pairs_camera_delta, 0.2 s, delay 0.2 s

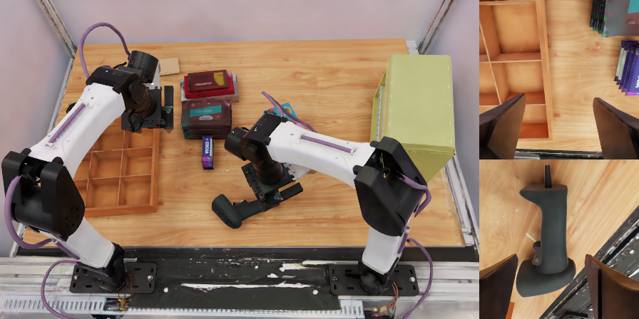R 52 86 921, 18 43 88, 40 78 -47, 69. L -212 -80 943, 2 8 100, 100 -3 -1, 70. Camera 936, -3 -48 -88

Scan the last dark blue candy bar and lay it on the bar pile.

R: position x=+1 y=-6 z=-12 rotation rx=+1.1 ry=-0.5 rz=+0.7 grip=+1 | L: position x=+0 y=+0 z=+1 rotation rx=-0.1 ry=+0.0 rz=+0.0 grip=-1
